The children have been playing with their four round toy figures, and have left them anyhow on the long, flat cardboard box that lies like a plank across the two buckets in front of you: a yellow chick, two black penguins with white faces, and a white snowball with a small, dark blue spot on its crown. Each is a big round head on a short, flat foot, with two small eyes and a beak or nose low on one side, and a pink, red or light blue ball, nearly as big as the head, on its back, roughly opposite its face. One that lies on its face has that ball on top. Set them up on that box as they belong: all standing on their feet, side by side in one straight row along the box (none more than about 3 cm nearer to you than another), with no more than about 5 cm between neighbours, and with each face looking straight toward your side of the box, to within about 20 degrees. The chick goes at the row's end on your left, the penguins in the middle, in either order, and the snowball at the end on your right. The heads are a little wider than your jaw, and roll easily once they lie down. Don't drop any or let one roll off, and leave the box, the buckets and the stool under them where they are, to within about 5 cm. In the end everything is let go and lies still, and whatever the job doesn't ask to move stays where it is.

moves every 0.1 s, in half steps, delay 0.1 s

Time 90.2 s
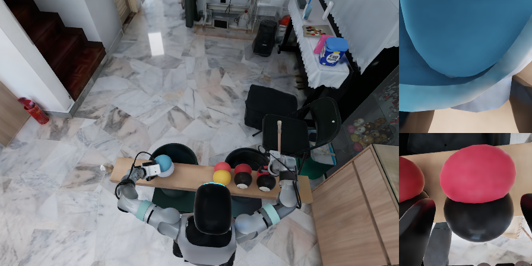C555 R585737352503598521599500486075e580688305 L441757366538578550519546413058e431696307

L525502489465488476490
L529502486462488474490
L527500486462488474490
L529500486464486474490
L531500486467486476490
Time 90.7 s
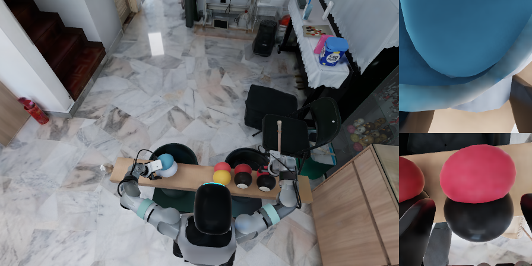C555 R585737352503598521599500486075e580688305 L447757362550582530532515406058e433697310

L522498491477488483490
L523500489477488483490
L527500486475488479490
L527500488477490481490
L528498490477490481490
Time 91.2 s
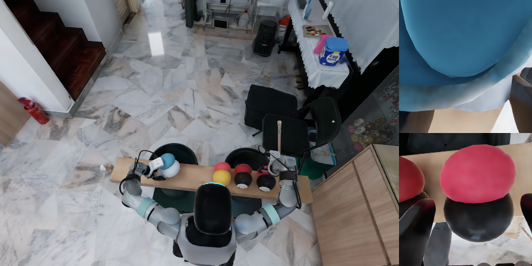C555 R585737352503598521599500486075e580688305 L452758360558579520541492409058e434698311

L523498489475488483490
L524498491477490483490
L522496491477490483490
L522496491475490481490
L519496489477490481490
